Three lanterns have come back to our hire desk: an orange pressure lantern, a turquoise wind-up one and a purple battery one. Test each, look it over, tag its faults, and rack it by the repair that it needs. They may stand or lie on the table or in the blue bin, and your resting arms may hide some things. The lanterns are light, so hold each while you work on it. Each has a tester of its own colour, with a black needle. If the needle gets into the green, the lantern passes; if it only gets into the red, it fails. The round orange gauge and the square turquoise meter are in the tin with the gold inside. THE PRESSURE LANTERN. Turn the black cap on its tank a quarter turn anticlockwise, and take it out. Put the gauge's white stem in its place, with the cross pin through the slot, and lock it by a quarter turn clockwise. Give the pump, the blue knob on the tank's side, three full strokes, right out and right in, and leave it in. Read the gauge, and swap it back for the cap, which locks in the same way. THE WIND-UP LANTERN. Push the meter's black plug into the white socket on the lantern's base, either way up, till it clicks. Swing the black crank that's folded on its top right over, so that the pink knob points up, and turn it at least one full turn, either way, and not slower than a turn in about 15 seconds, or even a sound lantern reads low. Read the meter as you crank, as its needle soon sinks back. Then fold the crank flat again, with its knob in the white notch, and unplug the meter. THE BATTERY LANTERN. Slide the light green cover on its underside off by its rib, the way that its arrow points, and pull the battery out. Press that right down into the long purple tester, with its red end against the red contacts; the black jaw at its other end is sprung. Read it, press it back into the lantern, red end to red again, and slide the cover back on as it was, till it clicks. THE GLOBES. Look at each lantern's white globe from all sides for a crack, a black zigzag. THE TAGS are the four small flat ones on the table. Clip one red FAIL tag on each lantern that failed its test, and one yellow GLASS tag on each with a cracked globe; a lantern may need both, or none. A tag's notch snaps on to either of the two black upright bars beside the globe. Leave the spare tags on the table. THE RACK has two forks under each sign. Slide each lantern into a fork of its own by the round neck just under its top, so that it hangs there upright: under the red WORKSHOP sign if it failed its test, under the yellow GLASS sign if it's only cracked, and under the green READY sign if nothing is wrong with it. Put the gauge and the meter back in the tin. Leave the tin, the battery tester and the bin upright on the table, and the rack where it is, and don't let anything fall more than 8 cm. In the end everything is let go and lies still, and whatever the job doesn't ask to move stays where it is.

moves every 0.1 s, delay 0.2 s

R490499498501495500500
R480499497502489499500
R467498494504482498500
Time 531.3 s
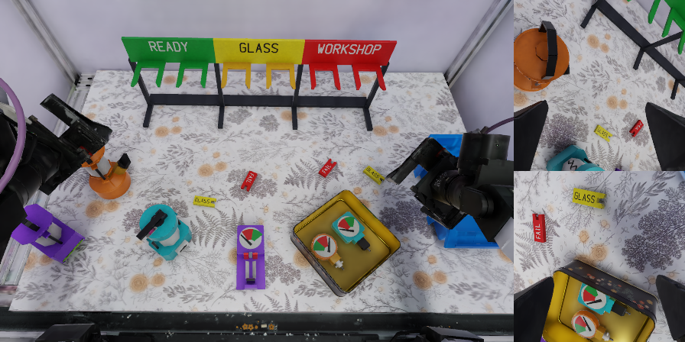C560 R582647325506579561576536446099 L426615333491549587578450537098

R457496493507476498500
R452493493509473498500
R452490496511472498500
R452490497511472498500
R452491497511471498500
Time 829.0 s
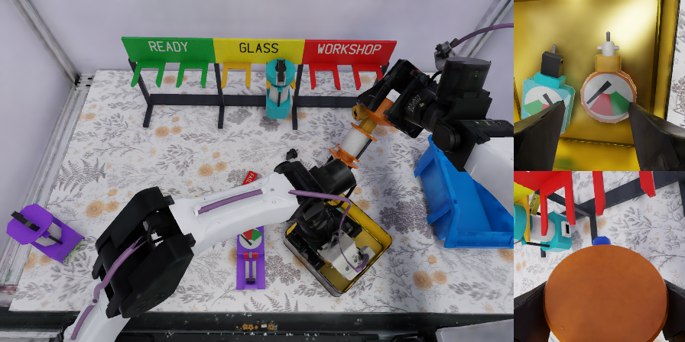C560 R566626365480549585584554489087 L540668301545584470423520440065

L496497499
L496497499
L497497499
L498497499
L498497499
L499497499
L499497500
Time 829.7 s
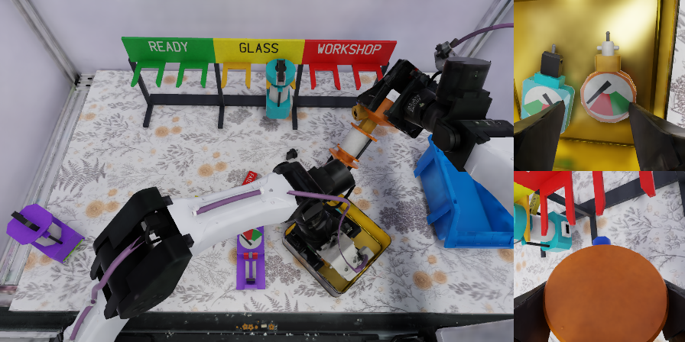C560 R566626365480549585584554489087 L539668301545585471423520439065

L500497500
L501497500
L501497500
L501497500
L501497500
L501497500
L502497500
L502497500
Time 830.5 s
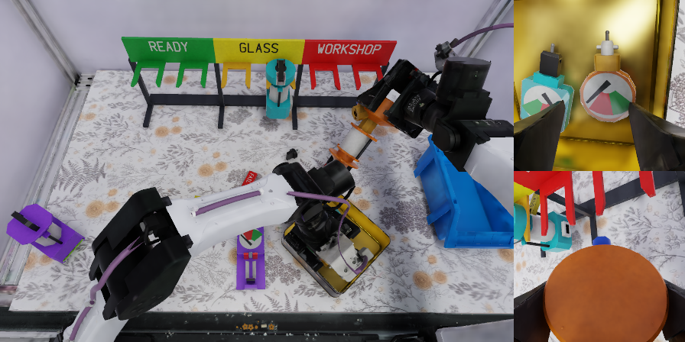C560 R566626365480549585584554489087 L538668301544585472423519439065

L502497500
L502497500
L502497500
L502497500
L502497500
L502497500
L502497500
L502497500
L500498499500499499500
L498499497500498498500
L496501495499497498500
L496502496499496498500
L500502498499497499500
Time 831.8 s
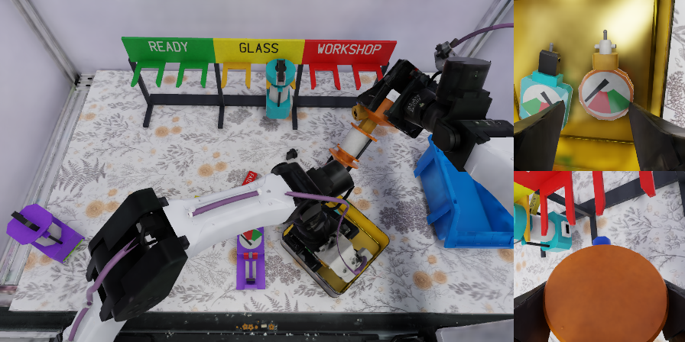C560 R566626365480549585584554489087 L537668300544585472423519439065

L502503500
L503502501
L502502501
L502502501
L502502501
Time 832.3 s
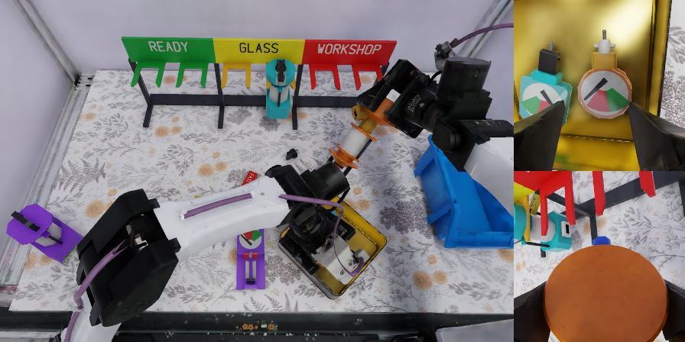C560 R566626365480549585584554489087 L536667299545585472425519437065

L502502501
L502502501
L502502501
L502502501
L502502501
L502502501
L502502501
L501502500
L500502500
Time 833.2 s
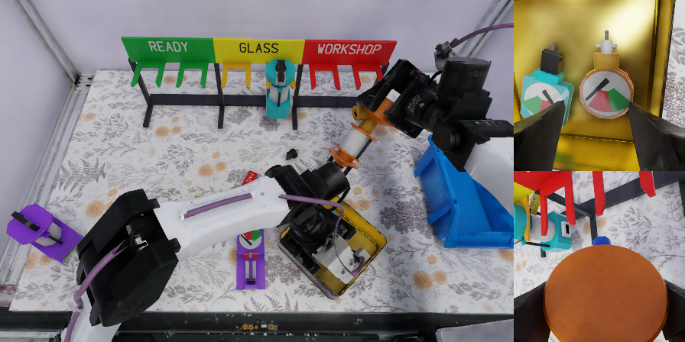C560 R566626365480549585584554489087 L536667299545585473425519436065

L500502500
L500502499
L500502499
L500502500
L500502500
L500502499
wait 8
L497502499500499500500
L495503497500497500500
L493504495500496501500
L494500496500496500500
L494498497
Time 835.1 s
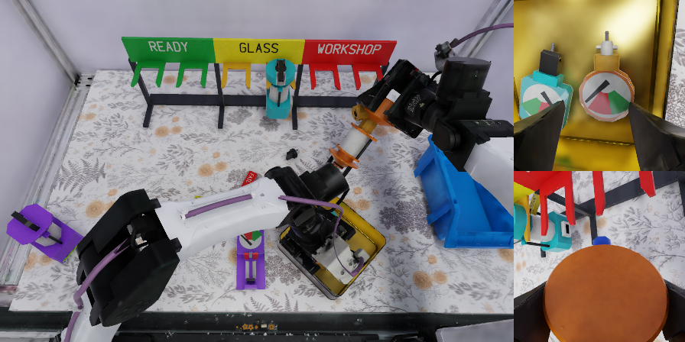C560 R566626365480549585584554489087 L536668299546584473426520436065

L494499497
L494499496
L494499496
L493499496
L494499497
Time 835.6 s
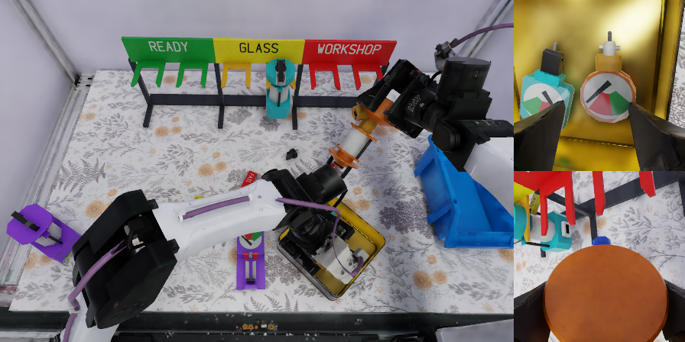C560 R566626365480549585584554489087 L536668299548584474428521434065

L494499497
L496499498
L496499499
L497499499
L498499501
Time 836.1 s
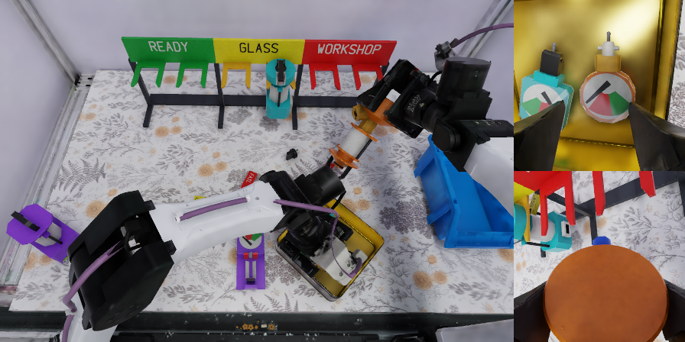C560 R566626365480549585584554489087 L535668298548584474428520433065

L499498502
L499498502
L500498503
L501498503
L502498503
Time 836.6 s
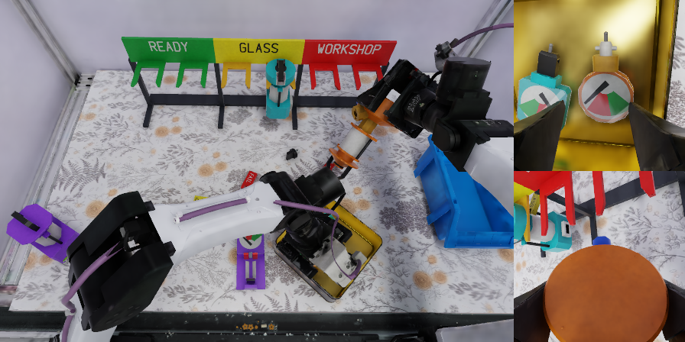C560 R566626365480549585584554489087 L534668298546584473428518433065

L502498503
L502498503
L502498502
L502498502
L502498502
L502498502
L502498502
L502498502
L502498502
L502498502
L502498502
L502498502
L500498500501499499500
L498499497501497499500
L496499495501496499500
L497499494500497499500
L499499494
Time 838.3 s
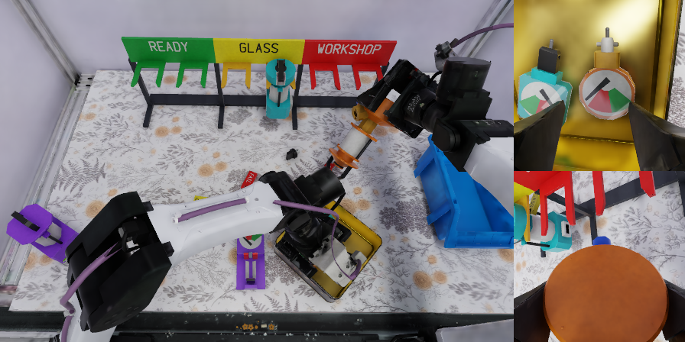C560 R566626365480549585584554489087 L533668298546585476429519432065

L500500494
L499501495
L500501495
L500501495
L500501494
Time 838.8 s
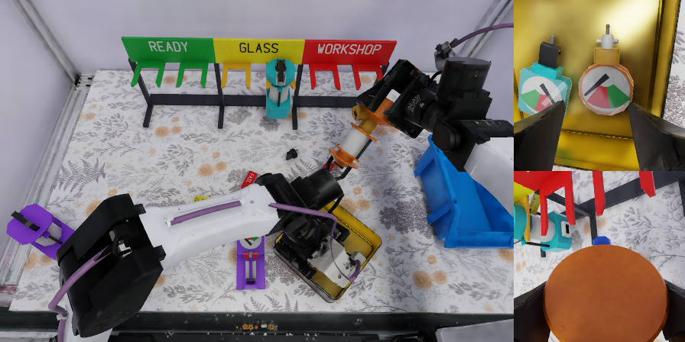C560 R566626365480549585584554489087 L533667298547586478430520431065

L500501494
L500501494
L500501495
L500501495
L500501495
L500502495
L500501496
L500501497
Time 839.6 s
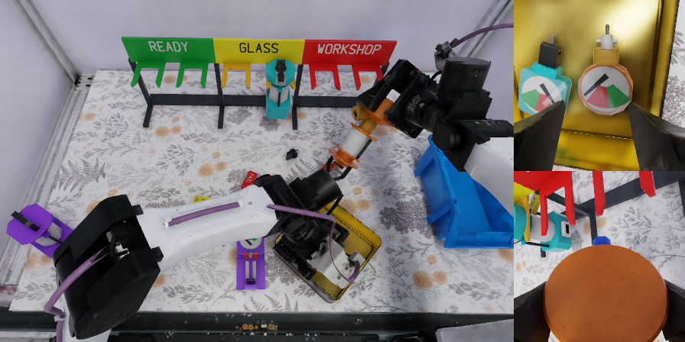C560 R566626365480549585584554489087 L533667298547585478431521431065

L500501498
L500501498
hold
hold
hold
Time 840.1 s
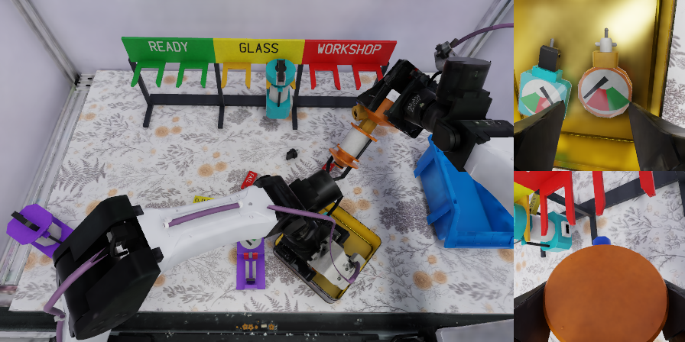C560 R566626365480549585584554489087 L533667297548585477431520431065

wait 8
L500504499
L502507498
L502509498
L504511497
L505514497
L506515497
L505515498
L503515500
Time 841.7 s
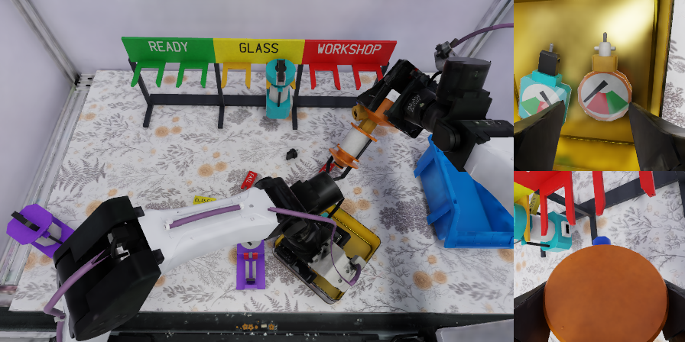C560 R566626365480549585584554489087 L533667296548585476430520431065

L502515501
L501514501
L501514501
L501514501
L500513501
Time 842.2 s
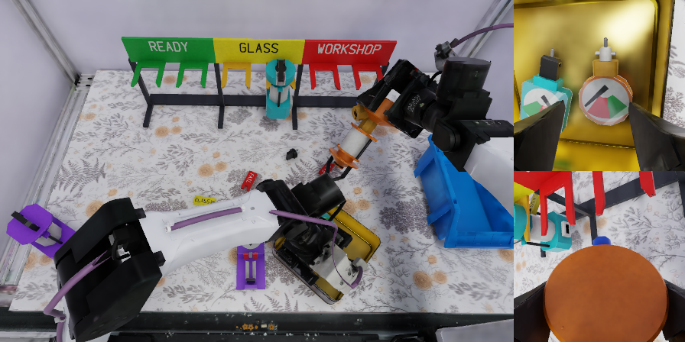C560 R566626365480549585584554489087 L534668295548584476430521431065

L500511501
L499511501
L497505502
L494500504
L491495506
L489490508
L489490507
L490490505
L491490505
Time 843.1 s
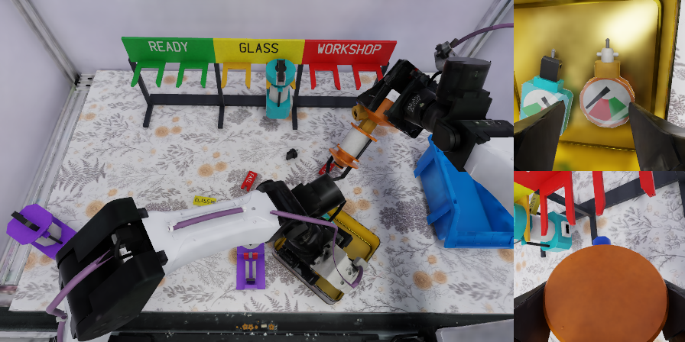C560 R566626365480549585584554489087 L535668296549584476431521431065

L491490506
L491490506
L493490506
L496490506
L501489505
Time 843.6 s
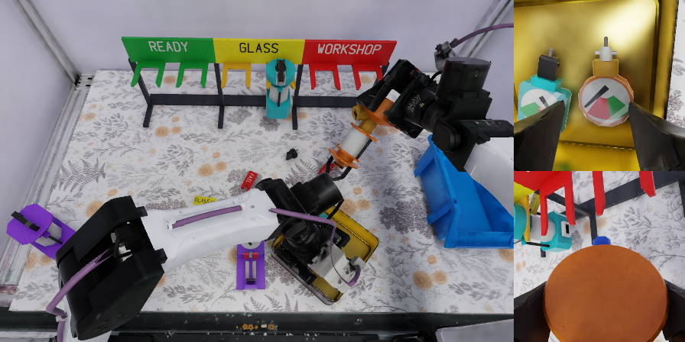C560 R566626365480549585584554489087 L532668296547585475430518431065

L505489505503500497500
L507489505503500496500
L507490505503499496500
L507492505503499496500
L506495504502499497500
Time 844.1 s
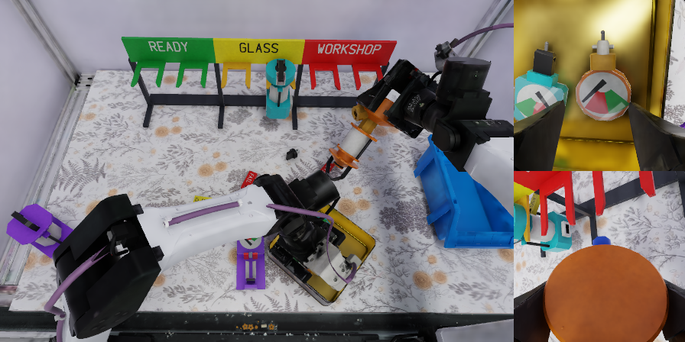C560 R566626365480549585584554489087 L530667296545585474429516431065

L505498503
L504501502
L503501501
L502502500
L500502499
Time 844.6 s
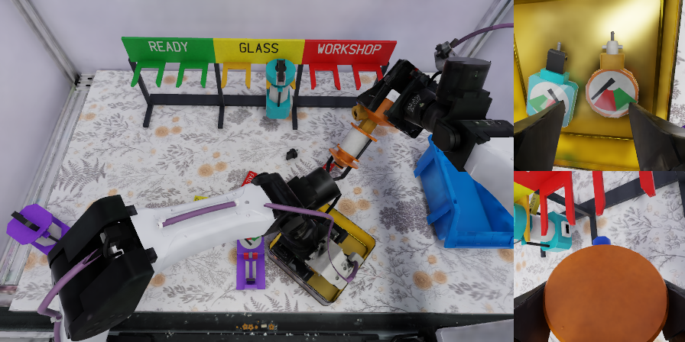C560 R566626365480549585584554489087 L532666297547585476430520431065

L500502499
L499502499
L499502499
L499502499
L499502499
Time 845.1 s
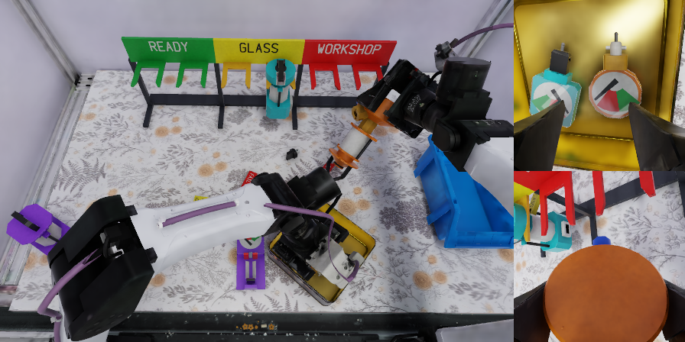C560 R566626365480549585584554489087 L532665297548584476431520431065

L499502499
L499502499
L496504497
L493505495499499501500
L493505495
L490506494
L487506493499498502500
L486505492
L490505493
L494504494
L496506495
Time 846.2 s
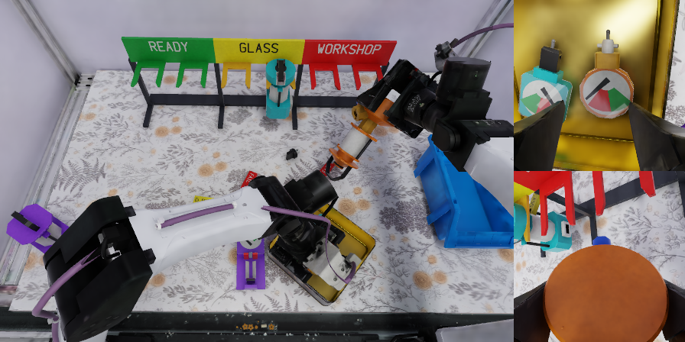C560 R566626365480549585584554489087 L530667296547585476432518429065

L496508495
L495508495
L495507495
L494507494
L494508494
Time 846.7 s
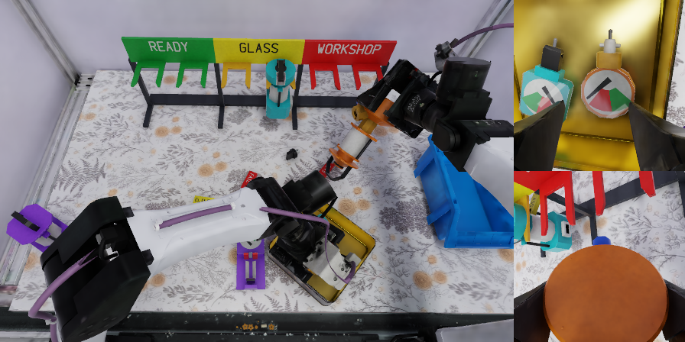C560 R566626365480549585584554489087 L531667297549585478433520429065

L493507494
L493508493
L494506494
L497502496
L498501496
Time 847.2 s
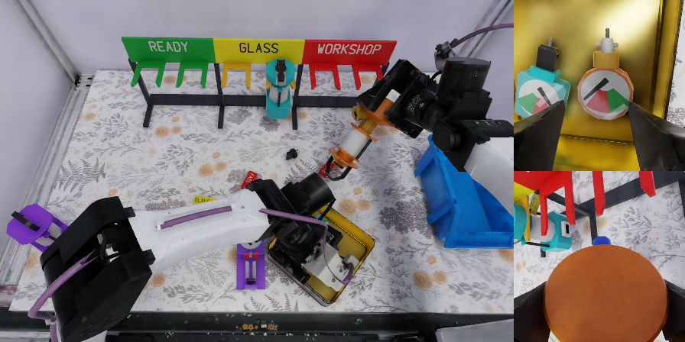C560 R566626365480549585584554489087 L530668296548585477433519428065

L498501496
L498501497
L498501497
L499501498
L499501498
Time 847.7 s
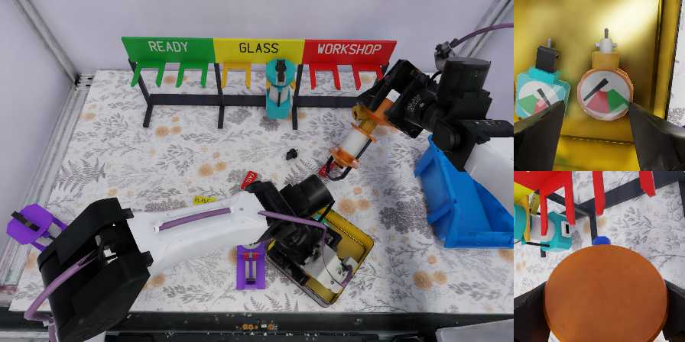C560 R566626365480549585584554489087 L529668296548585478433519429065

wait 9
L498501497500499500500
L497501494500498500500
L497501494
L501503497
L505505501
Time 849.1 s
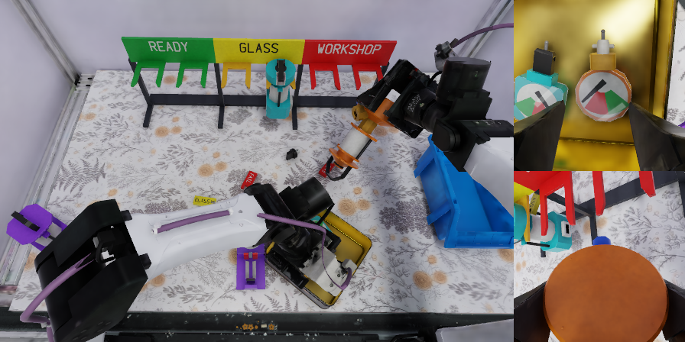C560 R566626365480549585584554489087 L528669293547585477432517428065

L506507502
L507509501
L507509501
L506509502
L505508503
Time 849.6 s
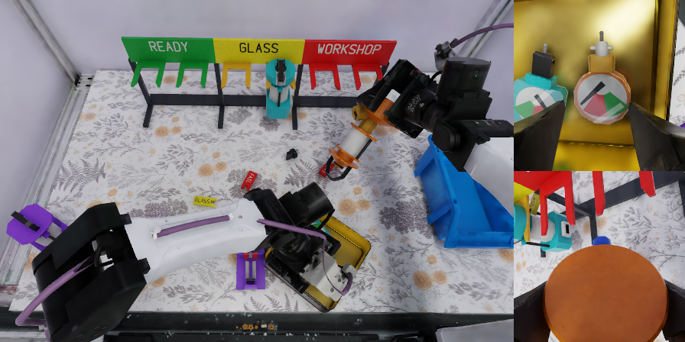C560 R566626365480549585584554489087 L528669292547585477433518428065

L504508504
L504508504
L504507504
L504507504
L503507503
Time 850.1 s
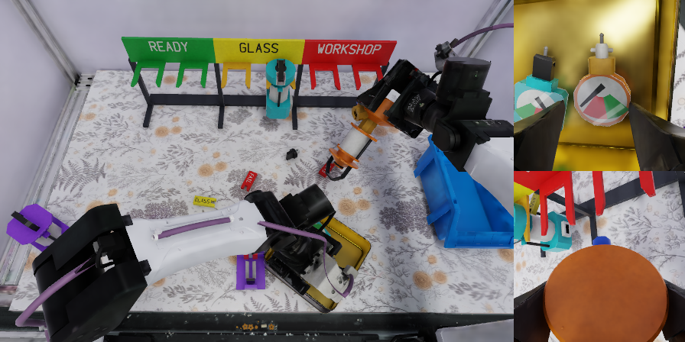C560 R566626365480549585584554489087 L529670292548585477433518428065

L502506503
L501503502
hold
hold
hold
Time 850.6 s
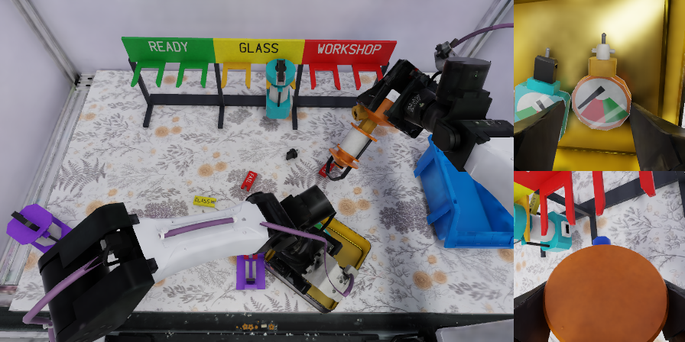C560 R566626365480549585584554489087 L530671292548585478434519428065

L498499498500500500495
L497499497500500500495
L497499497500500500495
L497498497
L497499496498500502500
L497500495495500504500
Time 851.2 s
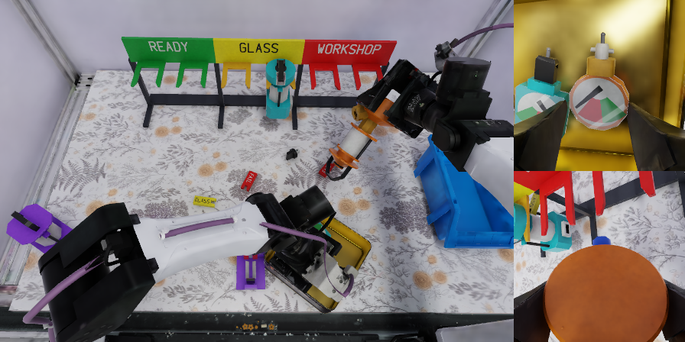C560 R566626365480549585584554489087 L530672293549585479434520428061

L497501495493501506500
L498501495491501508500
L500502495490501509500
L500504494489501508500
L499505494489501508500
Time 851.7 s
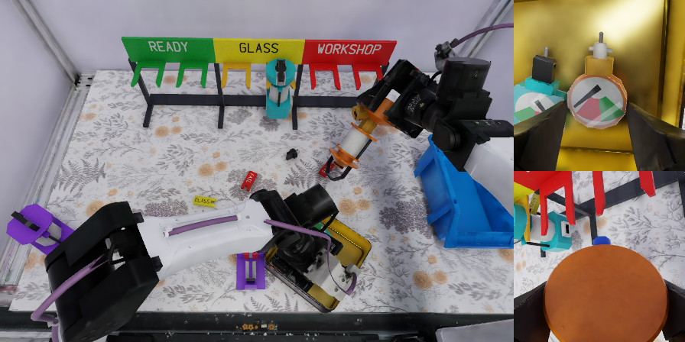C560 R566626365480549585584554489087 L530671293545586477433516427060

L498506493488501508500
L497507493489501507500
L496507493491501505500
L494508493492501504500
L494508494493501504500
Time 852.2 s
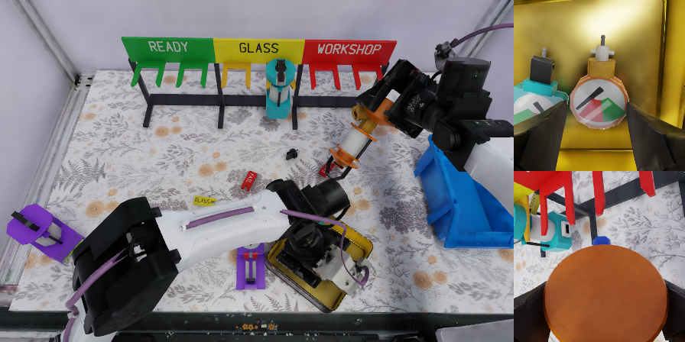C560 R566626365480549585584554489087 L532671293540587472432507427060

L495508494493501503500
L495507494493501503500
L495508494494501503500
L495508494495501503500
L495508495495501503500
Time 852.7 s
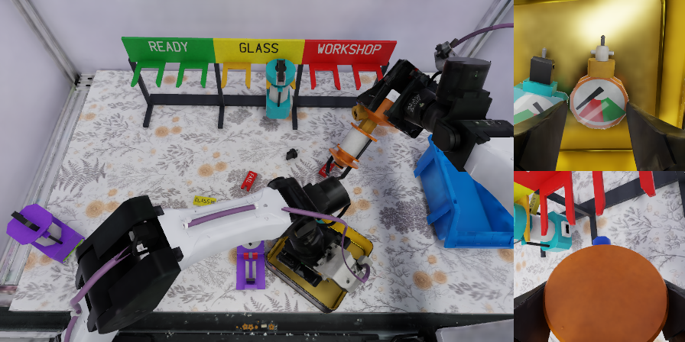C560 R566626365480549585584554489087 L532671293539587470432506427060

L495508495495501503500
L496507495495501503500
L496507496495501503500
L497506497495501503508
L498506497495501502508
L498506498496501502510
L500507500497501501505
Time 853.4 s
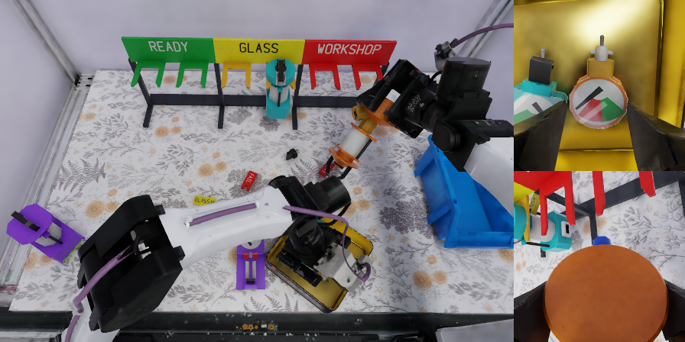C560 R566626365480549585584554489087 L532670292538587469432504427064

L501507501497501501508
L502507502498501501505
L502507502
L501507503
L500502503
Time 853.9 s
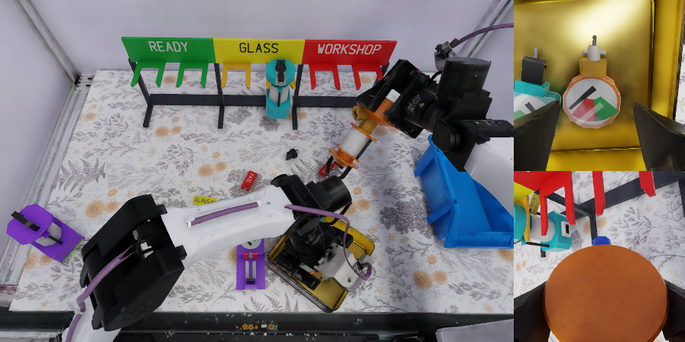C560 R566626365480549585584554489087 L532670291537587467432501427075

L500497503
L500495502
L500492502
L500492502
L501492503
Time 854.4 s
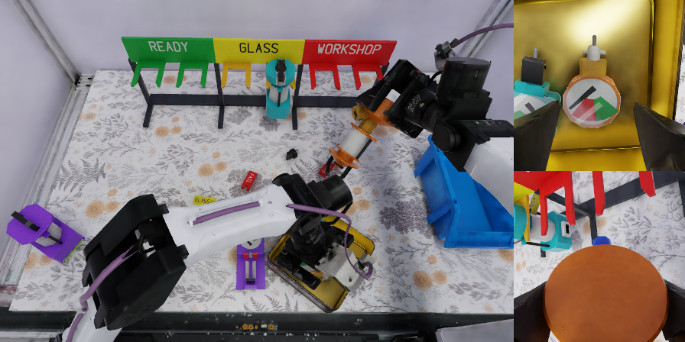C560 R566626365480549585584554489087 L532670291536587466431501427075

L501493502500500499493
L502492503500500498493
L503491503501500497494
L503491503501500497500
L504491503501500497500
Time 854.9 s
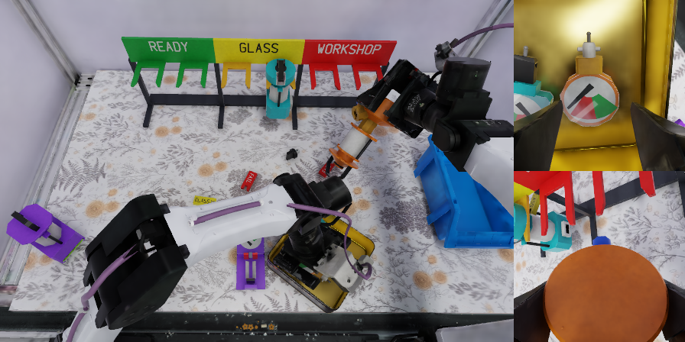C560 R566626365480549585584554489087 L530671291534587465431497427069

L504491503501500497500
L504491503501500497500
L504491503501500497500
L504491502501500497500
L504492502501501497500
L504492502501501497500
L504492501501501497500
L503493501
L502494501
L501495501
L501495501
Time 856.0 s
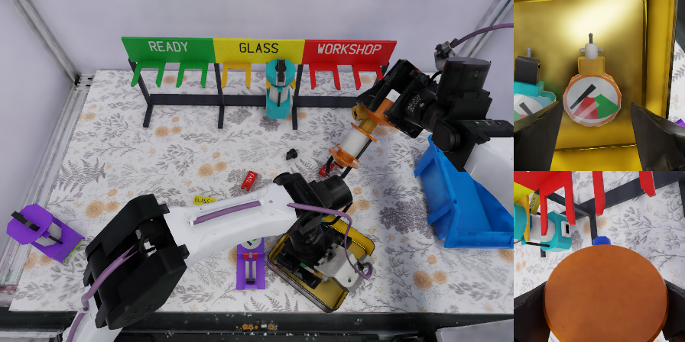C560 R566626365480549585584554489087 L531670291535587465431498428069

L501496501
L501498501
hold
hold
hold
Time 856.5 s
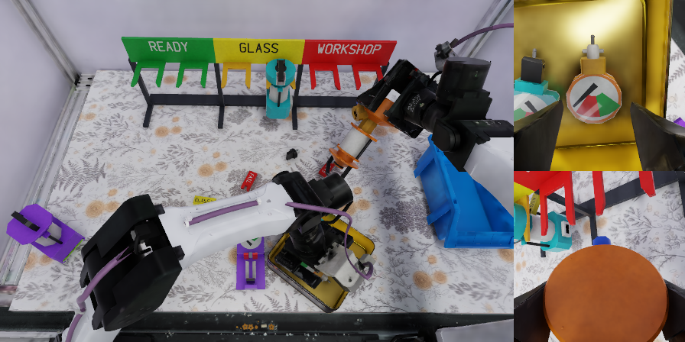C560 R566626365480549585584554489087 L531668291536587465431500428069

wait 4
L502501500500498500495
L504501499500496500495
L504501500500496500500
L503502499500497501500
L502505498
L501508498
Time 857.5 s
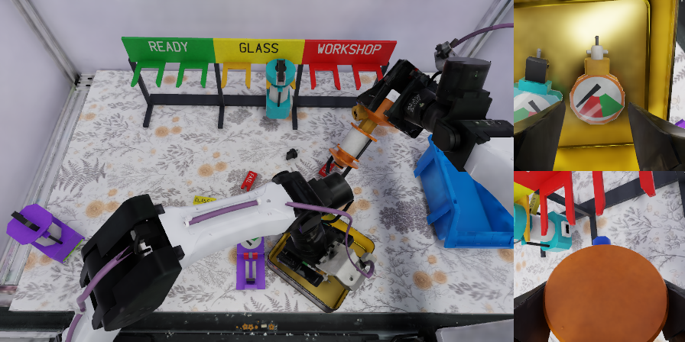C560 R566626365480549585584554489087 L532668291537586466432501427064

L501509499
L500511499
L499514498
L498517497499499503500
L497519496499498503500
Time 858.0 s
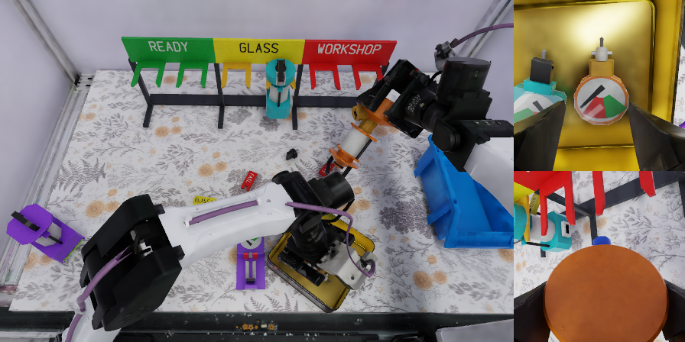C560 R566626365480549585584554489087 L533668292539586467432502427064

L495519495498498504500
L494520495498499504500
L492519494498499505500
L492519493497499506500
L491520493497499506500
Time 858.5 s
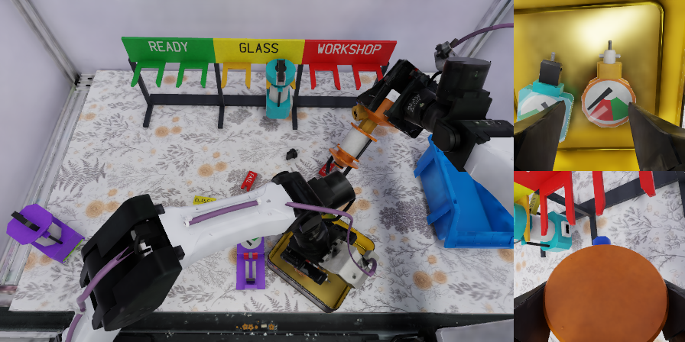C560 R566626365480549585584554489087 L534668293541585468432505427064

L491520493497499506500
L491519493497499506500
L493516495498499505500
L496511498499499503500
L497510498499499503500
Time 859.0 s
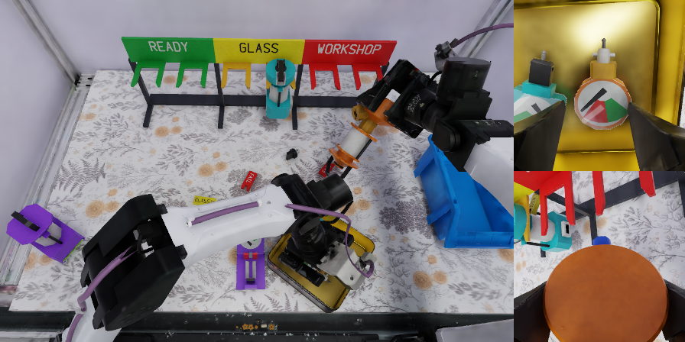C560 R566626365480549585584554489087 L533670292539586467433502426064

L497510498
L496504498
L496498498
L496498498
L496498498
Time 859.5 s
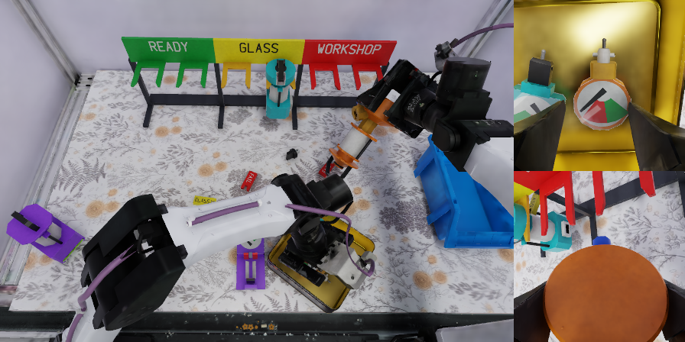C560 R566626365480549585584554489087 L533670292539586467434502425064

L494498496
L492498494
L493498494
L493498494
L493498494
L493498494
L493498494
L493498495
L494498495
L494498496
L494498496
L495498496
L497497498
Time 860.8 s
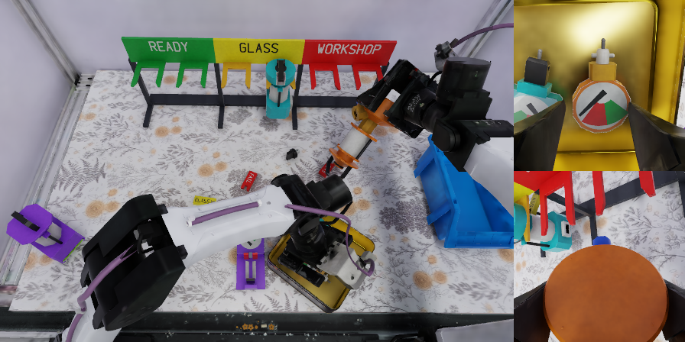C560 R566626365480549585584554489087 L532670291539586466434500425064

L500494500
L504491502503501497500
L504491502502501497500
L504491502502501497500
L504491502502501497500
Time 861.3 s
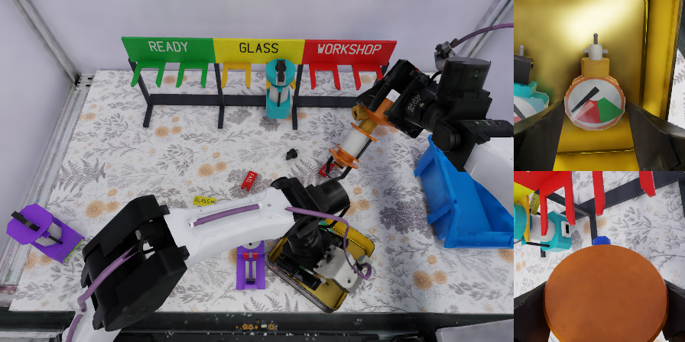C560 R566626365480549585584554489087 L530672290535587466434497425064

L504492502502501497500
L504492502501501497500
L503495502
L503498501
L502500501
L502500501
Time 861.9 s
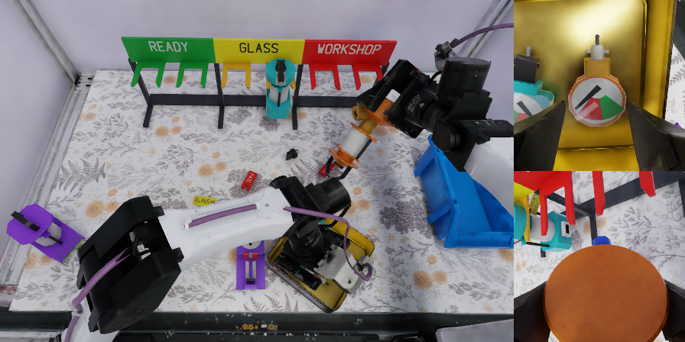C560 R566626365480549585584554489087 L530670290537587466433499425064

L502499501
L502500501
L502500501
L502500501
L502499501
L502501501
L502502501
L502504501
L502505501
L501507500
L501508500
L500509500
L499510499
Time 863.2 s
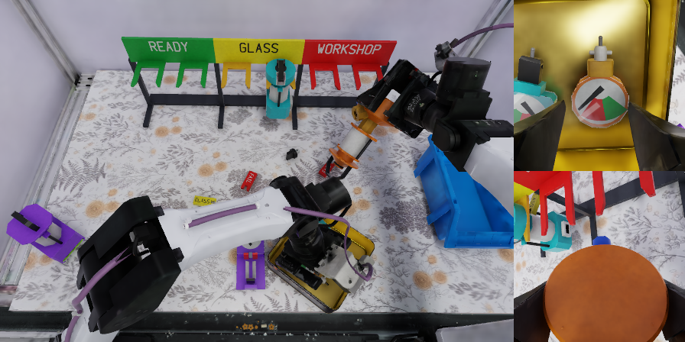C560 R566626365480549585584554489087 L531670290538587467433501426064

L498510498
L497510498
L497510498
L496510498
L496510497
